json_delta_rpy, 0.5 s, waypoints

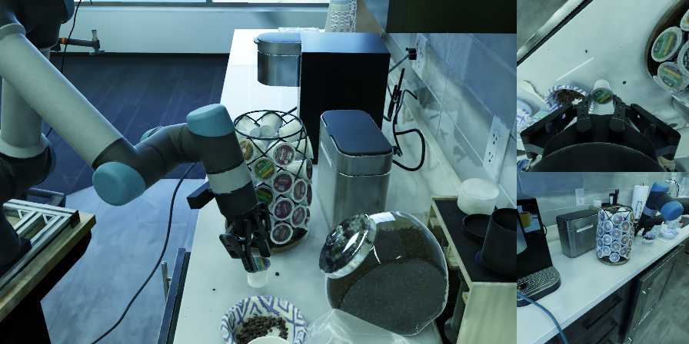R 650 9 91, 33 -7 -94, 24 97 1, 44. Camera 889 -800 749, -25 84 -49, 96 28 0

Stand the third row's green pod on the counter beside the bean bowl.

{"arm": {"position": {"x": 0.3, "y": 0.6, "z": -14.0}, "rotation": {"roll": 0.0, "pitch": 0.0, "yaw": -0.1}, "grip": 0.05}}
